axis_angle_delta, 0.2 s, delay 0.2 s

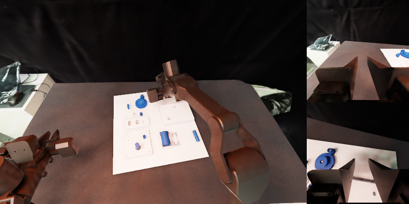R 584 -88 57, 57 18 -80, 30 -95 1, 33. L 340 313 138, 93 18 -31, 19 -98 0, 23. Camera 164 -24 556, 59 -2 -81, -2 -100 1

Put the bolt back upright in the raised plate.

right position: -2.0 10.2 0.1; rotation: 0.28 -0.65 0.70 10.4; gripper: 3.3
left position: 0.0 0.0 0.0; rotation: 0.31 0.93 -0.19 0.1
